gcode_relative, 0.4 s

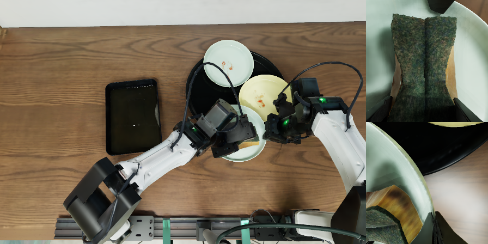R 262 -192 102, 3 32 -95, -16 -93 -32, 3. L 252 -92 99, 15 -59 -79, -97 -23 -1, 48. Camera 37 44 866, 34 2 -94, 0 -100 -2

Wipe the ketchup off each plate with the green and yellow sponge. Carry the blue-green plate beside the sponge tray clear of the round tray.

T1 G91 G1 X0.0 Y0.0 Z0.0 A-0.2 B0.0 C0.0 S0.0
T2 G91 G1 X37.6 Y-4.9 Z-0.6 A-0.2 B0.8 C-0.3 S4.5
